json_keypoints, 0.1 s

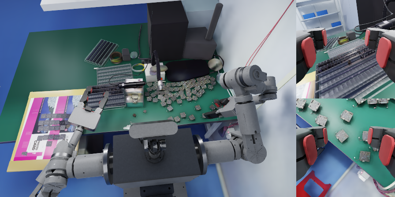R 368 -462 110, 33 27 -90, 63 -78 -1, 106. L 565 336 195, 94 -34 -7, -34 -90 -27, 106. Camera -160 24 1284, 50 -3 -87, -10 -99 -2
{"right": {"points": [328.8, -495.0, 218.4, 328.5, -413.2, 110.3, 407.8, -511.1, 109.5]}, "left": {"points": [451.9, 376.3, 203.0, 542.9, 279.0, 178.0, 586.2, 392.2, 212.4]}}

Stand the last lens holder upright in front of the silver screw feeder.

{"right": {"points": [328.9, -495.2, 218.3, 328.6, -413.6, 110.2, 407.8, -511.3, 109.4]}, "left": {"points": [456.3, 375.8, 182.7, 549.8, 280.9, 157.7, 590.1, 396.4, 187.9]}}
